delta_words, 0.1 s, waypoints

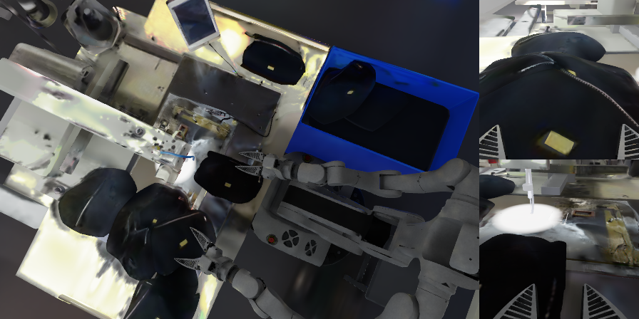R 3 1409 210, -85 48 23, 26 0 96, 47. L -218 1377 -126, -79 48 39, 44 0 90, 119. Camera 1462, 0 99 15, 100 0 0

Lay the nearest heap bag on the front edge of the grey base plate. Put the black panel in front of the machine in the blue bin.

R left 10 down 7 away 7 tipaway 1 open 1 L left 6 down 11 away 2 tipaway 0
